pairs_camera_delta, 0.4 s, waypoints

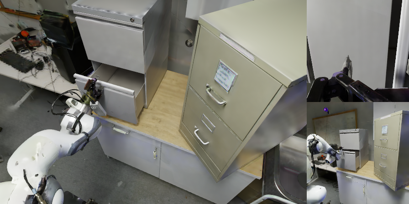R -285 -120 1066, 35 -84 41, 8 47 88, 80. Camera 1113, 0 -64 -77

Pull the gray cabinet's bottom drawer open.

position x=-30 y=+52 z=-52 rotation rx=+2.0 ry=+0.4 rz=-1.0 grip=-1
